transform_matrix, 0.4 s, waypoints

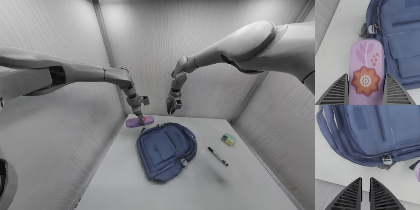R 633 -86 203, 21 5 -98, -21 98 1, 18. L 578 147 177, 12 -15 -98, -96 -28 -7, 84. Base. Camera 46 26 675, 83 0 -55, -1 -100 0
right matrix: -0.956 -0.207 0.207 0.633 -0.201 0.978 0.049 -0.086 -0.213 0.005 -0.977 0.203; gripper: 0.018
left matrix: 0.261 -0.958 0.119 0.578 -0.948 -0.277 -0.153 0.147 0.180 -0.073 -0.981 0.177; gripper: 0.084
base: 0.000 0.000 0.000

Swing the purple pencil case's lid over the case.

right matrix: -0.956 -0.207 0.208 0.633 -0.201 0.978 0.049 -0.086 -0.213 0.006 -0.977 0.203
left matrix: -0.259 -0.962 0.090 0.502 -0.959 0.245 -0.141 0.033 0.114 -0.123 -0.986 0.135; gripper: 0.077
base: 0.000 0.000 0.001
